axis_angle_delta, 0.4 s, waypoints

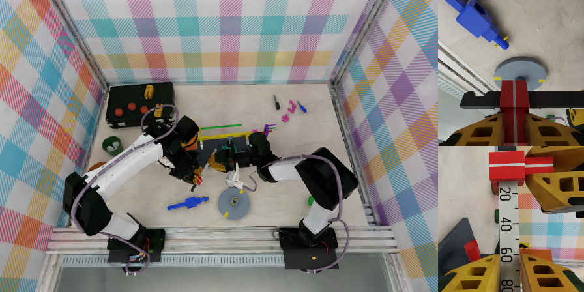R 238 33 144, -4 99 -15, 5 16 99, 15. L 173 84 166, -16 -36 -92, 89 -46 2, 14. Camera -163 1 960, 50 1 -87, -1 -100 -1

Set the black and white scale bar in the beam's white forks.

right position: 0.0 -0.1 -0.1; rotation: -0.07 -0.15 -0.99 0.3; gripper: 0.0
left position: -0.4 0.2 -0.1; rotation: -0.61 0.70 -0.36 0.5; gripper: 1.2
